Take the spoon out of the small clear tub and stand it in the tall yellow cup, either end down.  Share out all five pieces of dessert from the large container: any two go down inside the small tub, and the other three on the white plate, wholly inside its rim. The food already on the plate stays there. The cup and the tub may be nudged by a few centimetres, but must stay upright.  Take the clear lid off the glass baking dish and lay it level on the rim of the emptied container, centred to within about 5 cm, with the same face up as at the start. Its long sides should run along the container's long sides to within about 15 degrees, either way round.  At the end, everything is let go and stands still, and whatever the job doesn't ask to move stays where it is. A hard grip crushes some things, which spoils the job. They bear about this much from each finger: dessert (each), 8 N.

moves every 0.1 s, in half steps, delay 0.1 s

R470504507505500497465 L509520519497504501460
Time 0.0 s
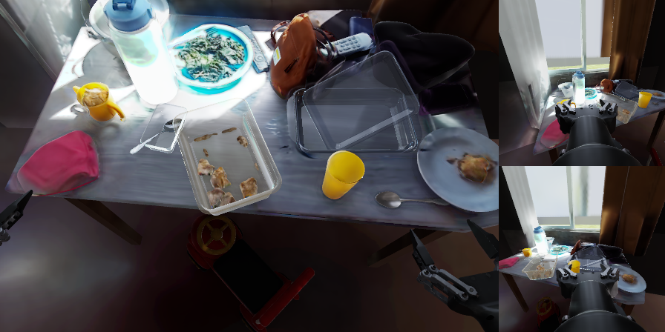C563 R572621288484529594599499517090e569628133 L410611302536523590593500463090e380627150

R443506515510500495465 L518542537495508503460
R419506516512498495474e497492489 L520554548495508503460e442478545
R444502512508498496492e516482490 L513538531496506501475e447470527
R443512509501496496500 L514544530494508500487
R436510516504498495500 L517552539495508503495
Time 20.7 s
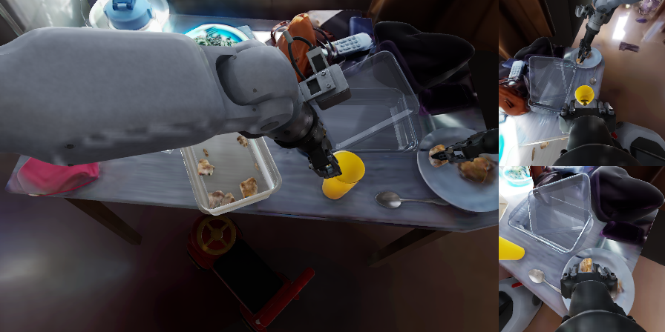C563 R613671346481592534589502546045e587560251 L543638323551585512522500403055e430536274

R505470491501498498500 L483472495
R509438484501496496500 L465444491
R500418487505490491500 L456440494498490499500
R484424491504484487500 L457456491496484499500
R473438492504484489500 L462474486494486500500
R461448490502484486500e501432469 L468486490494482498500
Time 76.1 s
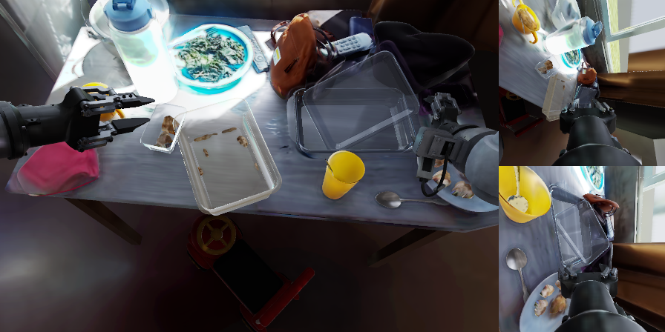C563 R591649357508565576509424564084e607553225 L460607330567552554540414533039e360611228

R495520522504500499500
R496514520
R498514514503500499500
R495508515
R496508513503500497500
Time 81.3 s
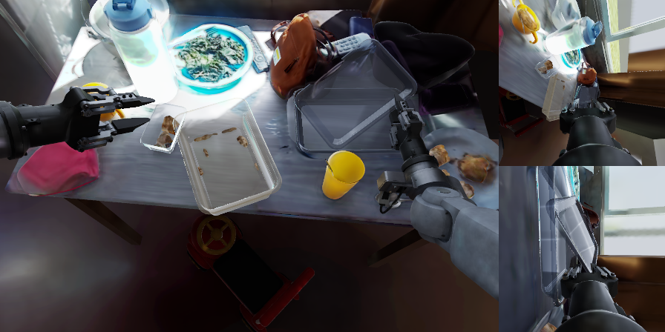C563 R585654374496509599499400509028e599582237 L460607330567552554540414533039e360611228

R491490495510500501488
R494492498511500499488
R498488499511500499489
R501480496504500499491
R501470492500498500493
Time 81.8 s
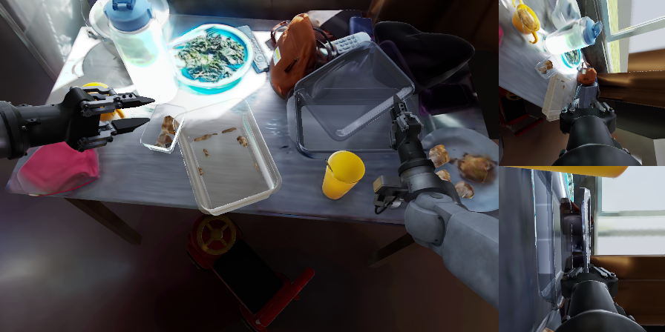C563 R584651373496500600500400500011e599584237 L460607330567552554540414533039e360611228

R501456490500498500494
R500454487500500500495
R498458487500500500495
R495458488500500500495e522482471
R498474493500500500495e515492480
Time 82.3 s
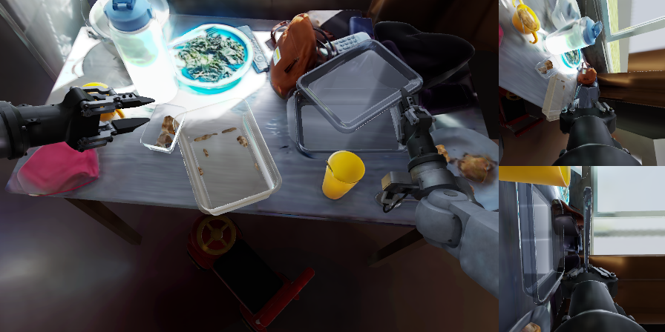C563 R584640371495501600499400501007e603578233 L460607330567552554540414533039e360611228

R499486497502500501504
R496496499
R498496499
R498496499
R498496499
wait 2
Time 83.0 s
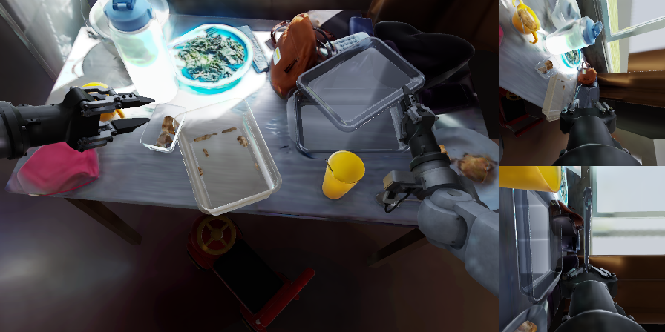C563 R584639370495500600500400500007e605577230 L460607330567552554540414533039e360611228

hold
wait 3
R486460485500498500490
R471422472
R444408470501490503494
R417424470499480502494
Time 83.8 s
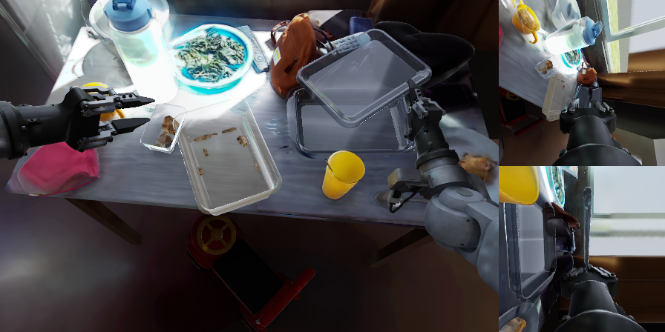C563 R581629367494500600499400500007e608573226 L460607330567552554540414533039e360611228

R417456476499474502494e513488471
R423478484500474500494e507502485
R436494490500478500494
R433498493499476502494
R427500494500474500494
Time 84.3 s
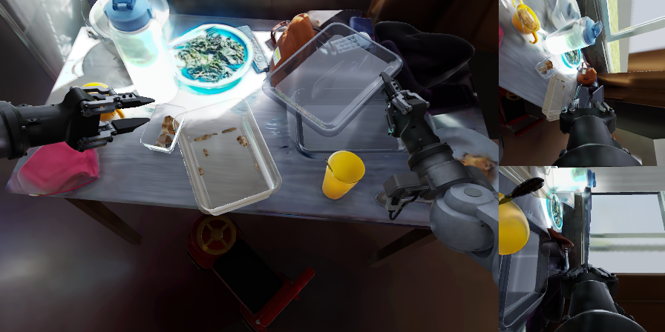C563 R561620362473500596499400500007e610569221 L460607330567552554540414533039e360611228

R440502496500478500494
R442504496500476500494
R435502498501474498494
R442502498501478498494
R442502498500478500494e491514516
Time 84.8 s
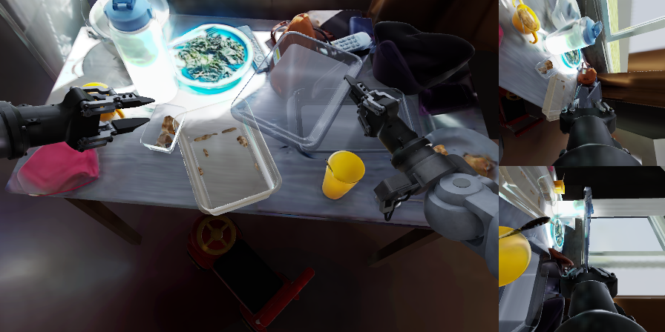C563 R544620360452500588499400499007e608569225 L460607330567552554540414533039e360611228

R436504497498474499494e488516519
R442502498500478500494
R442500498500478500494
R440506496500476500494
R444504499501478498494
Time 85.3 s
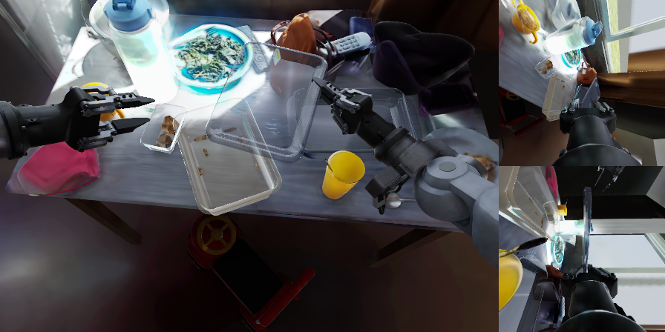C563 R528620358434500575500400499007e605571231 L460607330567552554540414533039e360611228

R472506502500490500494
R477504501500492500494
R473504498498490499494
R469502499500488500494
R479502502500490500494e490512512
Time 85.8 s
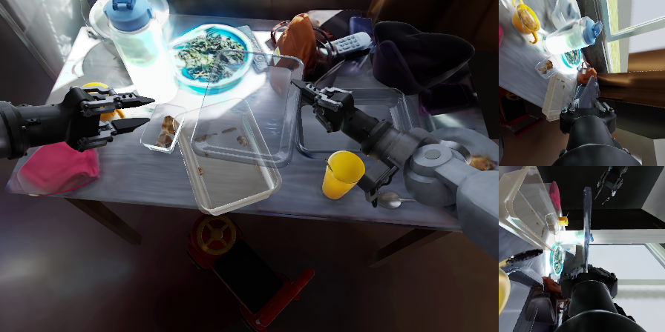C563 R518620358425500567499400499007e601571236 L460607330567552554540414533039e360611228

R484504503500494500494
R487504502500496500494
R484502499500494500494
R484502499500494500494
R485502502500494500494
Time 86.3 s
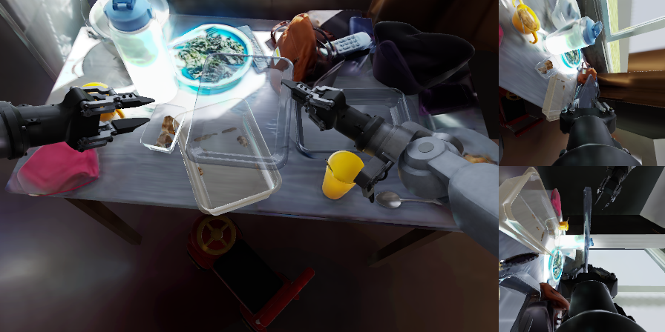C563 R514621357421500562499400499007e600573238 L460607330567552554540414533039e360611228

R489502501
R495502503
R499502502
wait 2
L506514502509500486500
L513530504519502474500
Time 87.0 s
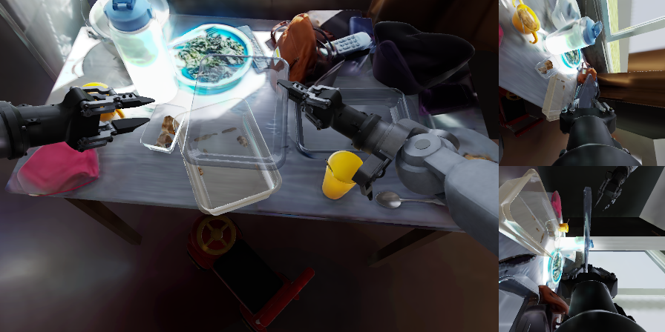C563 R512621357420500560499400499007e599573239 L460606331568549555538413531039e361613226

L511554497519502472500e521574419
L513548498519502472500e537580424
L513546500518502470500
L509546505520502471500
L514550509517500472500
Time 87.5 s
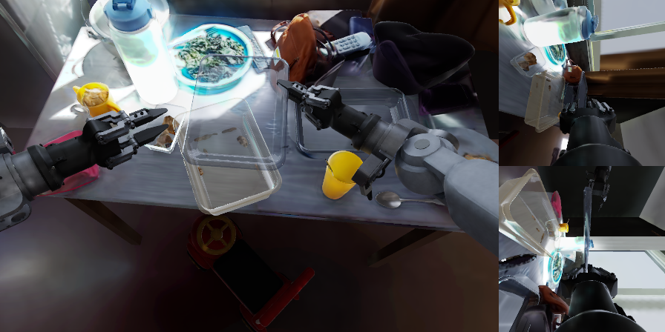C563 R512621357420500560499400499007e598573240 L465614331578518559515402511039e366627210

L519548512515500473500
L514532509507500485500e506506495
L515522513e486486517
L517506518502500501500
L524504518
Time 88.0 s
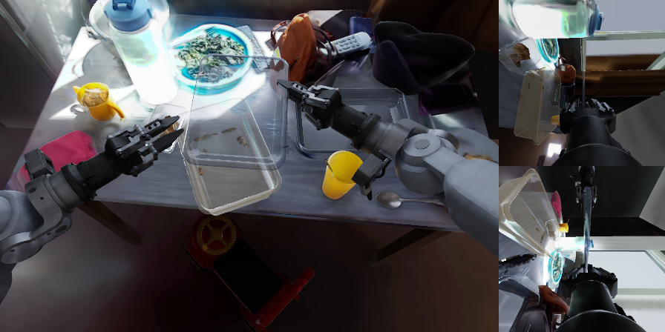C563 R512621357420500560499400499007e598573240 L469621334580501560500400501039e371633206

L511506512
L510502509e488484519
L509502511e483482520
L512504510
L510504509
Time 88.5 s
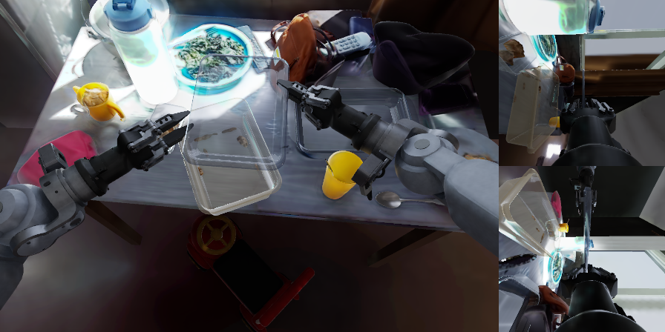C563 R512621357420500560499400499007e598573240 L473621336580500560500400501039e372632211

L509502511
L511502512e496492518
L506502508e493490515
L501504503
L497504503
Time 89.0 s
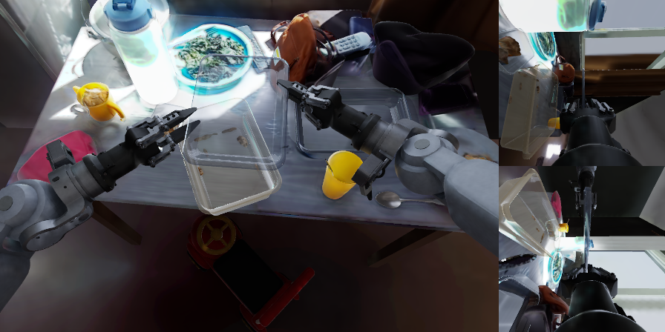C563 R512621357420500560499400499007e598573240 L476621338580500560500400501039e372632214

L497502503
hold
hold
hold
L500504500500500500462
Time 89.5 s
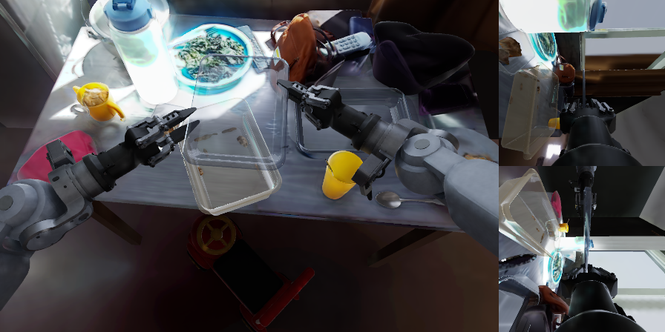C563 R512621357420500560499400499007e598573240 L475621338580500560500400501039e372632214

L500506500500500500462
L500506500500500500473
L500502500500500500493
L501502498500500500494
L501502498500500500494
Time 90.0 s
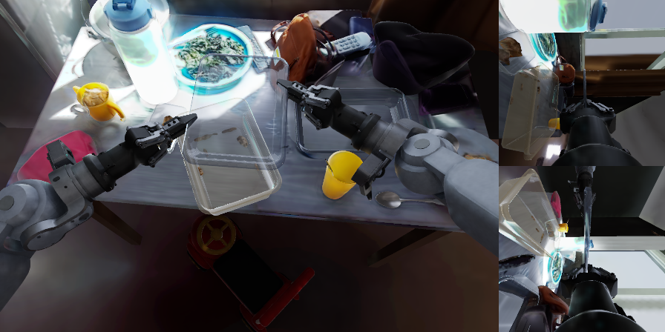C563 R512621357420500560499400499007e598573240 L475622338580500560500400501007e372632214

L501502498500500500494
hold
hold
R500500500500500500528
R500500500500500500528
R500500500500500500523
R500500500500500500507
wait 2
